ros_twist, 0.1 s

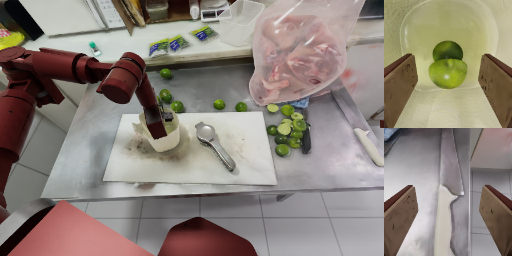R 679 -341 119, 56 30 -77, 48 -88 0, 49. L 418 320 71, 0 -1 -100, -75 -66 0, 47. Base. Head 25 58. Camera 173 34 611, 46 30 -84, 42 -90 -9

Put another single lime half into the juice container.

right_twist: {linear: {x: 0.000, y: 0.000, z: 0.000}, angular: {x: 0.00, y: 0.00, z: 0.00}}
right_gripper: {position: 0.048}
left_twist: {linear: {x: 0.006, y: 0.002, z: 0.087}, angular: {x: 0.00, y: 0.00, z: 0.00}}
left_gripper: {position: 0.046}
cmd_vel: {linear: {x: 0.000, y: 0.000}, angular: {z: 0.00}}
head: {pan: 0.00, tilt: 0.00}
